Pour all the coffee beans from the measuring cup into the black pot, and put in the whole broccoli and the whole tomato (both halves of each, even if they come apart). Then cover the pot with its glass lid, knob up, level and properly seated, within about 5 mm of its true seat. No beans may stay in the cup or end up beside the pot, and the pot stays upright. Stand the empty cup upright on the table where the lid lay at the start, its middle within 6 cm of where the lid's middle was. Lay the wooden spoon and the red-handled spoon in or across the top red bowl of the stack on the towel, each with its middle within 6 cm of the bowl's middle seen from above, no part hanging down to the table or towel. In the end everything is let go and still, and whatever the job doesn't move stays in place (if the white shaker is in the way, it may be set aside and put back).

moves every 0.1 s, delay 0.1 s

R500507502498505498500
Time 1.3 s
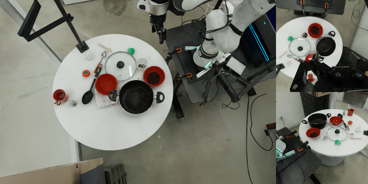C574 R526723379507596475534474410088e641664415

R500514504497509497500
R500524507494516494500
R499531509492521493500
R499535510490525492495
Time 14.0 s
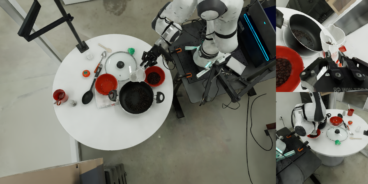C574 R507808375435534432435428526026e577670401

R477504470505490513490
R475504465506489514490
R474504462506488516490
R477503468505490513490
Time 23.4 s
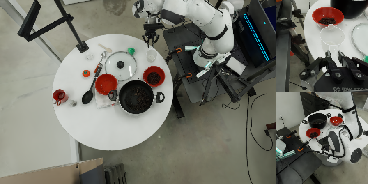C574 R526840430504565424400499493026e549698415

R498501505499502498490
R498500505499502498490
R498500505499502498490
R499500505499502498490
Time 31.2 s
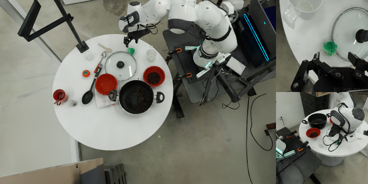C574 R490839434493594467422474442083e552691400

R503500500
hold
hold
hold
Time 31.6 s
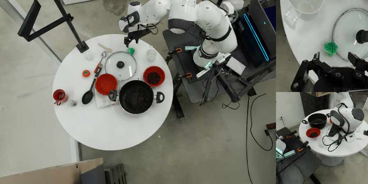C574 R491840434493594467422474443083e552691400

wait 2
R500503499
R499506499
R499509498500499500500
R498511498
R498513499
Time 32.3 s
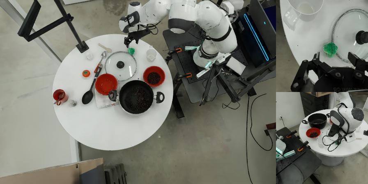C574 R491840433493594466423474442083e552691400

R498514501
R497516501
R496517501501500501500
R495519501
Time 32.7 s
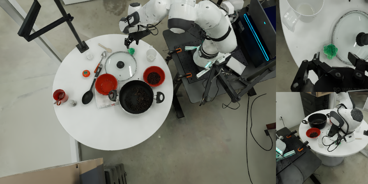C574 R491841431494594465423473442083e552692400

R494519502
R494520502
R493520502
R492520502
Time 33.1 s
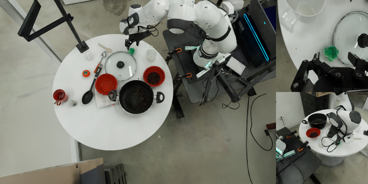C574 R492844430494593465424473442083e551693401

R491518503
R491518504
R490519504
R490520503
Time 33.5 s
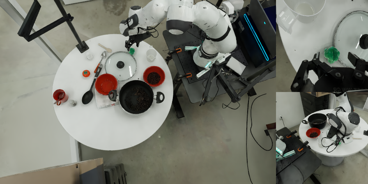C574 R492846430494593465424473442083e550694400

R491521503
R491521502
R491519503
R491519503
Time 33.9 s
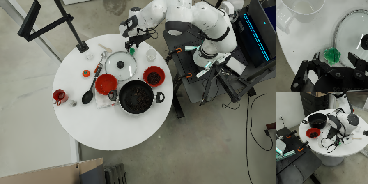C574 R492849429494593465424473442083e549696400

R491519503
R491519503
R492517504
R492515504
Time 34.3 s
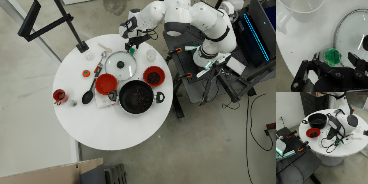C574 R491850428494593465424473442083e548697400

R492513505
R492512505
R492512505
R494511504
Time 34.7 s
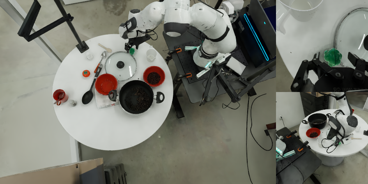C574 R491852428493594465424473442083e547699400

R496509503
R498505502
hold
R499498500
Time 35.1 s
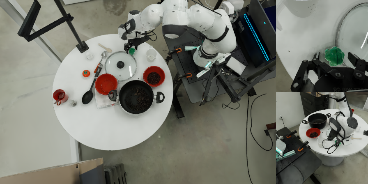C574 R489855429493594466423474441083e546701400

R500497499
R501497499
R501497499
R501497499
R501497499
R501497499
R501497499
R501497499
R502497499
R502497499
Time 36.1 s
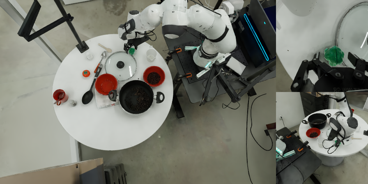C574 R489854429493594466423473441083e546701400

R503498500
R503499500
R503499500
R502500500
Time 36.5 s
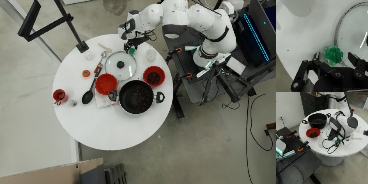C574 R489854429493594466423473442083e546701400

hold
hold
hold
hold
R500500500500499500460
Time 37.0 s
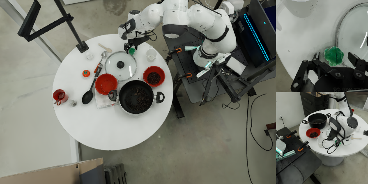C574 R489854429493594466423473442083e546701400

R500500500500499500460
R500500500500499500460
R500500500500499500460
R500500500500499500460
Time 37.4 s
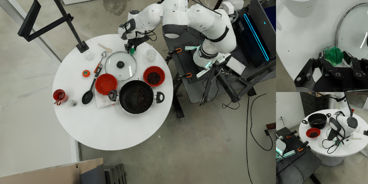C574 R489854429493594466424473441053e546701400

R500500500500499500460
R500500500500500499460
R500500500500500499460
hold
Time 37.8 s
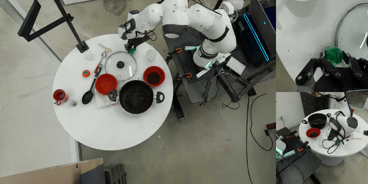C574 R489854429493594466424473441053e546701400

hold
hold
hold
R502484500501500500490
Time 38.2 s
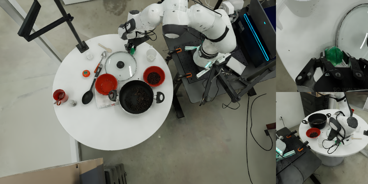C574 R489854429493594466424473441053e546700400

R504469500501499500490
R508458479503495500490
R513452456504492500490
R516457442504491500490
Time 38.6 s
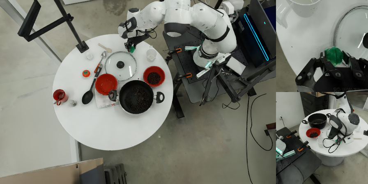C574 R489848429494595468426474438053e549696399

R518465440506492501490
R519472447506493501490
R517481465505495500490
R516482469505495500490
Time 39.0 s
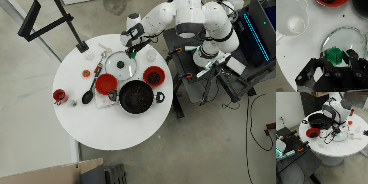C574 R493837409497596471433477429053e559685390

R514482470505495501490
R513480465506494501490
R511482469505495501490
R511481466505495501490
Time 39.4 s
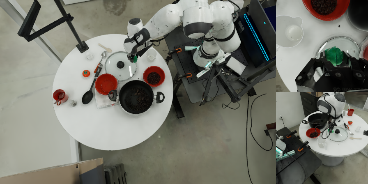C574 R495833401499597474437479425053e564681387

R511480466505494502490
R512479463505494502490
R510482470504495502490
R510482468504495502490
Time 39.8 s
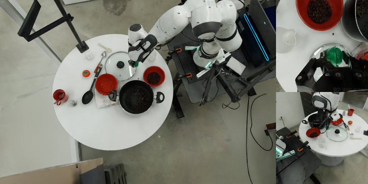C574 R498827389500598478444482419053e571676384

R511481467505495502490
R511479463505494501490
R509482469504496502490
R509482467504495502490
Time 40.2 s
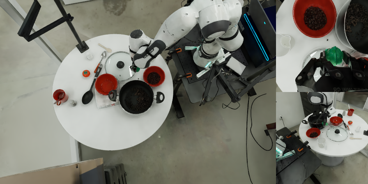C574 R500823380501598482449485416053e576673382

R510483466504495502490
R510481462505494502490
R508485468504495502490
R508489465504495502490
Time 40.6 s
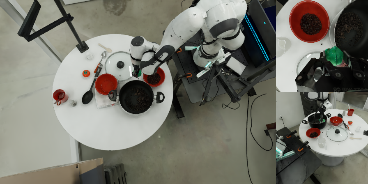C574 R503818367502599486455489411053e582671380

R509494464504494502490
R509497460505493502490
R507498467504495502490
R505505465504494502490
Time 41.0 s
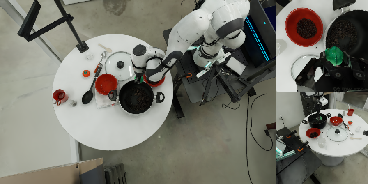C574 R505816358502599490461492408053e585670378

R503512464504494502490
R502519460504493502490
R499519467504494503490
R498527467505494503490
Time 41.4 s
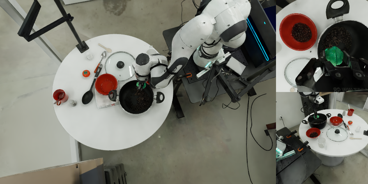C574 R510818346502600492468493405053e586671374

R497533467506494502490
R497538464506494502490
R495533470505495502490
R494539473504496502490
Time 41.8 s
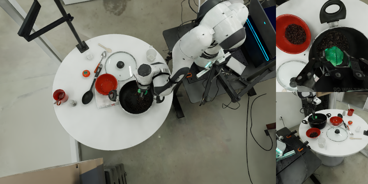C574 R512825338502600497475497403053e585676366

R494543476504497502490
R493539480503498502490
R493541484
R492540488
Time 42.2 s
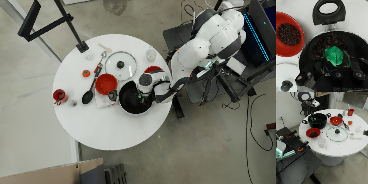C574 R512833333502600500479501402053e582681360

R492537490
R492533492
R492529493
R492525494
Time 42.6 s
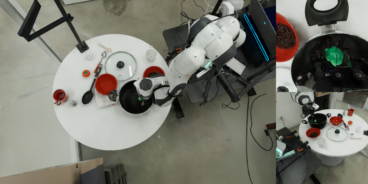C574 R512841332501600502478502402053e579687355

R493522495
R493520495
R494519495
R494519495
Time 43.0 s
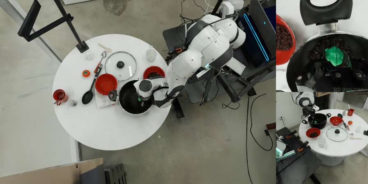C574 R512846331501600502478502403053e576690353

R494518495
R495516495
R495513496
R495511496
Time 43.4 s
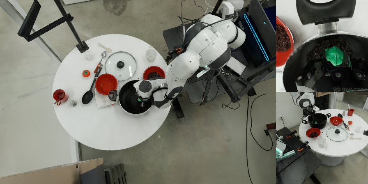C574 R512848331501600502478502403053e575692353

R495509496
R495508495
R495508495
R496508496
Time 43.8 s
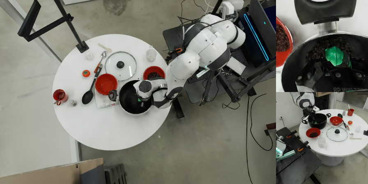C574 R511849331501600501478501403053e575693352

R497507498
R498504499
hold
hold
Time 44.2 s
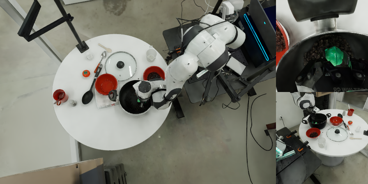C574 R510851330500600500478500402053e574694352

hold
hold
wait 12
R501499501500499500517
R501499501500499500517
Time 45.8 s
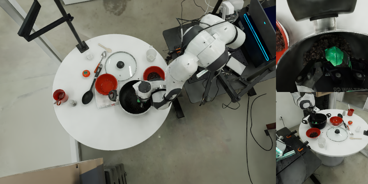C574 R510851330500600500478500402053e574694352

R501499501500499500517
R501499501500499500511
hold
hold
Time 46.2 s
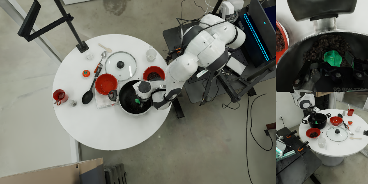C574 R510851330500600500479500402070e574694352

hold
hold
hold
hold
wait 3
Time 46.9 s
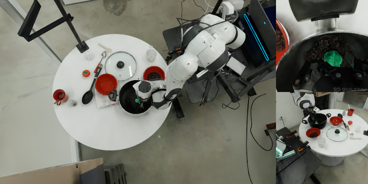C574 R510851330500600500479500402070e574694352

hold
R500485500
R500469500
R491449505500500501500
R485434510501500502500
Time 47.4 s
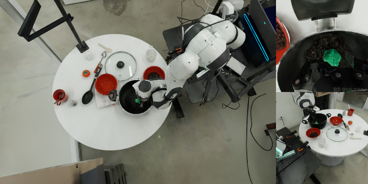C574 R509847330499600500480499402070e575691353

R478441516501500502500
R474454520501500503500
R470469523501500503500
R478484518502499502500
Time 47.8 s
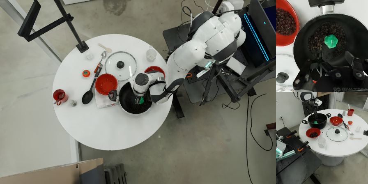C574 R501830334495600498481498402070e580683360

R474491518502498502500
R469492518502498503500
R460490520502497504500
R463490516502498504500
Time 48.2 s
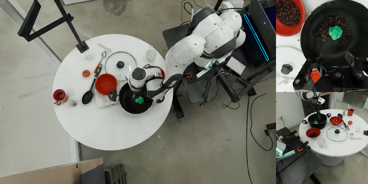C574 R493826341491600499482497402070e578681363

R459491516502497505500
R457492516502497505500
R452492518502497506500
R458496515502497505500
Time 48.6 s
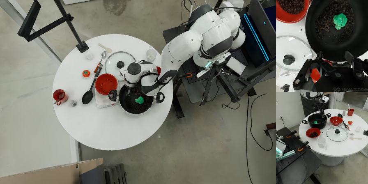C574 R485822346488599499484497401070e576681365

R456499516502497506505
R453503516502497506505
R449504517502497507500
R456506513502497505500
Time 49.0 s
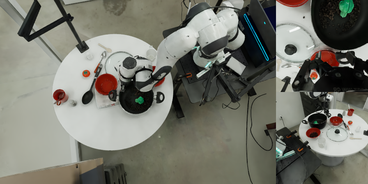C574 R474819352483598498486496401075e573682367

R455509513502497506500
R452511513502497506500
R448513515502497507500
R456513511501498505500
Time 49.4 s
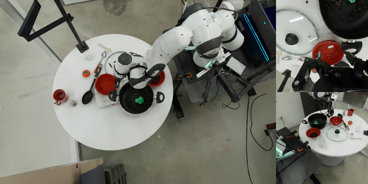C574 R464819358478597499489496401075e568685369

R454516512501498505500
R452517512501497506500
R448519513500497507500
R456518509500498506500
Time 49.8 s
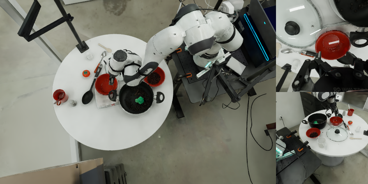C574 R454821364473596499491496400075e562690371

R456522510500498506500
R454524510500498506500
R450527512500497506500
R457524509500498505500
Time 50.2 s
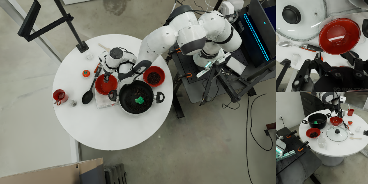C574 R444824369468595498493496400075e556695374

R455526510500498506500
R454527510500497506500
R450529511500497507500
R458527508500497506500
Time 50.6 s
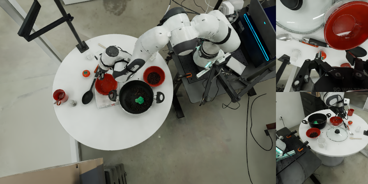C574 R434828375464593498495496400075e549703378

R457527509500498506505
R459527507500498506505
R460525506500498505500
R463524504499497505500
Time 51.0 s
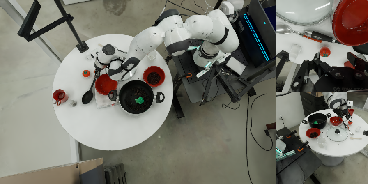C574 R424832380460591498497496400080e544711381

R468522503499497504500
R472521501500498504500
R476519500500498504500
R479517497500498503500
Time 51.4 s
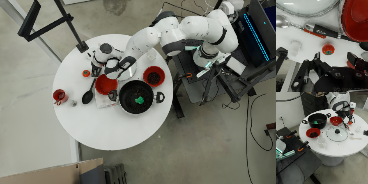C574 R417835383457590497498496400080e541717384

R482517496500498503500
R483516496500498502500
R484516497
R484516497500498502500
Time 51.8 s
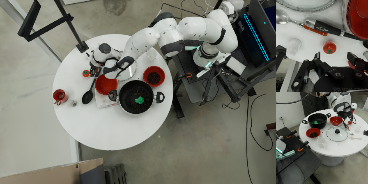C574 R414837384455589497499496400080e540721386

R487515496
R490514495
R493513494
R494512493
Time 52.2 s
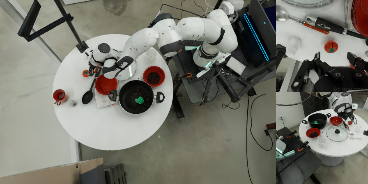C574 R412838385454589497499496400080e539724386

R495511493
R495507495
R496502497
R498499499
